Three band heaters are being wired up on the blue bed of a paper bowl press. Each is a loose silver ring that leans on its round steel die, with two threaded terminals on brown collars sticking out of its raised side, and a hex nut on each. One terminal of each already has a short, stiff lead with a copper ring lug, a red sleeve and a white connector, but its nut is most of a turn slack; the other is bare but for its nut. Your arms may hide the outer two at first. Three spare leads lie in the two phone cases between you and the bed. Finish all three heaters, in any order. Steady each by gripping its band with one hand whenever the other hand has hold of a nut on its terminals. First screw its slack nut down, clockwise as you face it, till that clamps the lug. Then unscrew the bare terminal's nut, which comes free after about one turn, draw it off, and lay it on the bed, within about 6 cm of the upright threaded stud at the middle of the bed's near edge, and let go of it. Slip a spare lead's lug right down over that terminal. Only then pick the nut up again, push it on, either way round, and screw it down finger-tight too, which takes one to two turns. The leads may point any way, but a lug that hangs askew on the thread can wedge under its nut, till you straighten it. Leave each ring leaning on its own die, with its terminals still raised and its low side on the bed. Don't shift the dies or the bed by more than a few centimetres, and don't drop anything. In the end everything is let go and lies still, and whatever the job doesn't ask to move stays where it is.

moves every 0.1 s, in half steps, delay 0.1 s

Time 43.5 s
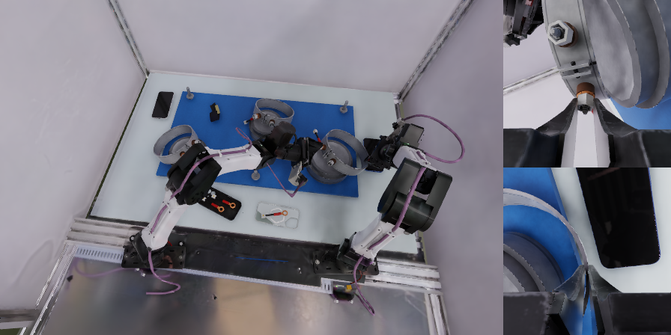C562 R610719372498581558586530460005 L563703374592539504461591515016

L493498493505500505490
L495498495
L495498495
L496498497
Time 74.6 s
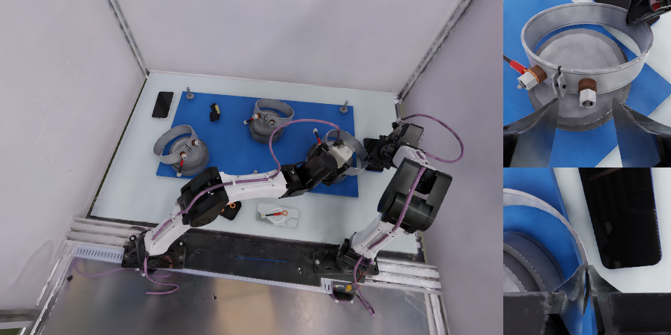C562 R609719373498581559587530461005 L569701360565540565566514426057

L500494498
L500494498
L500494498
L500494498
L500494498
L500496498
L500496498
L500496498
L500496498
L500496500
hold
L503496496505504505460
L505496489511508511460
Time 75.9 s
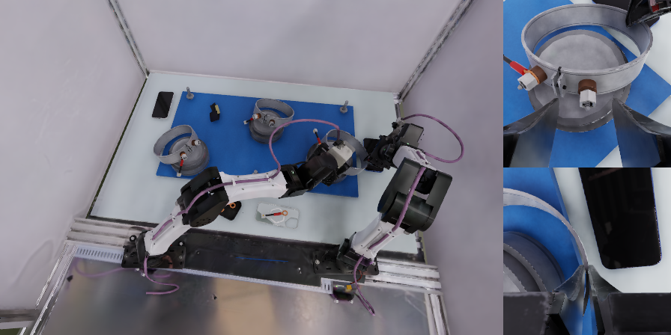C562 R609719373498581559587530461005 L569701359565540565565514426033

L505496491511508511460
L502496496509504509481
L500496500505502505485
L500496502504502503486
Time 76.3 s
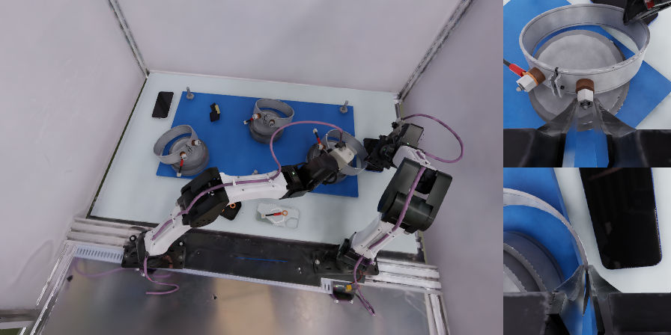C562 R609719373498581559587530461005 L570701359565540564564517425015

L498496504493494493486
L497496508482488484490
L497496508461476462490
L498496502443466442490
L498496502427458428490
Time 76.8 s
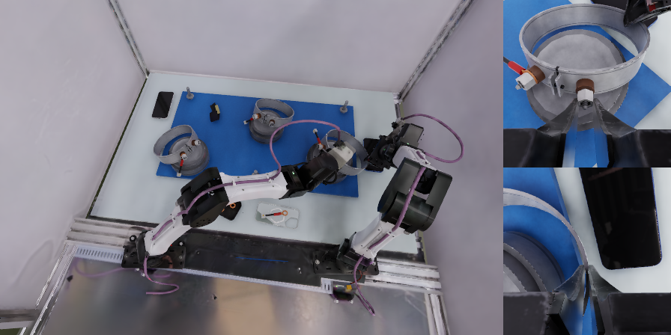C562 R609719373498581559587530462005 L570701359564540565569506428015

L498498502420456419490
L496500502429462428490
L497500504438468437490
L498498498459480457490
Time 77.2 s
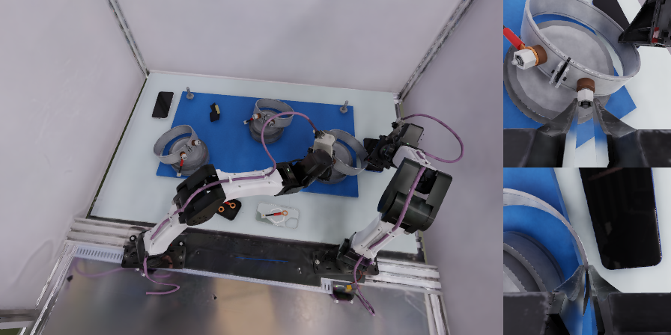C562 R609719373498581559587530462005 L569701359564541565577462449015

L499496492472488471490
L497496490484494484490
L497496490491498489490
L495496491493500493490
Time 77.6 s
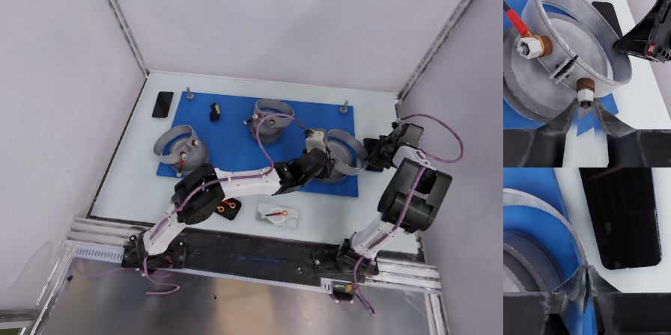C562 R609719373498581559587530462005 L569701359564540565575449458015

L495496491495500495490
L495496493496502497490
L495496493496502497490
L495496493
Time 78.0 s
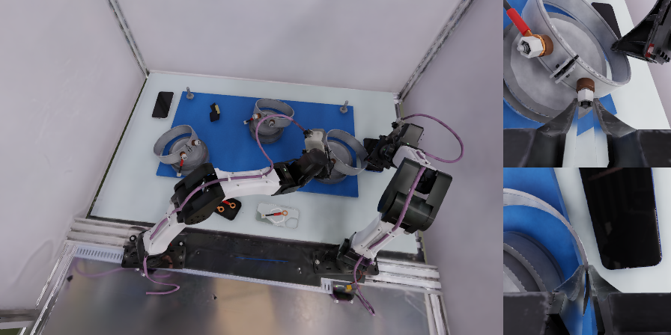C562 R609719373498581559587530462005 L569701359564540565575449458015

L497496492
L497496492
L500496496
R504498502 L500496496
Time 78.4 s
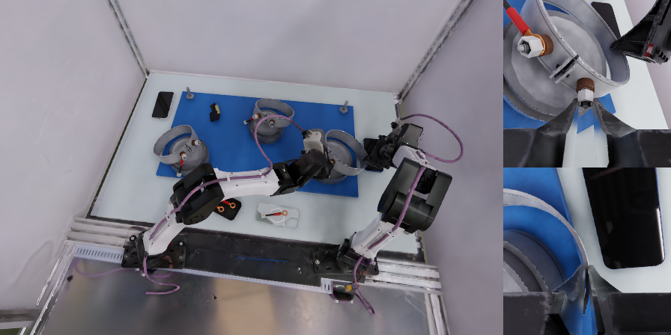C562 R609719373497581559587531462005 L568701359565540565574447459015

R504500502 L500496498
R504498502 L500496498
R504498502 L500496498
R504498502 L498496500
